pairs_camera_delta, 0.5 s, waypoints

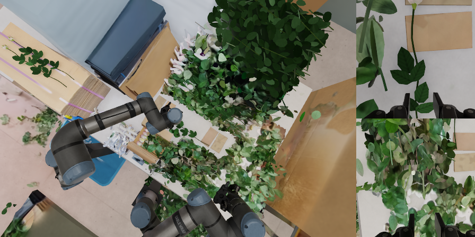R 243 375 826, 0 6 100, 57 -82 5, 30. L -18 16 1101, -1 11 99, 56 -82 10, 34. Camera 1186, 0 -12 -99

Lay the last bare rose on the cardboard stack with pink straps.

R: position x=+0 y=+0 z=+0 grip=+1 | L: position x=-7 y=+16 z=+65 rotation rx=-0.2 ry=-0.3 rz=+0.1 grip=+1
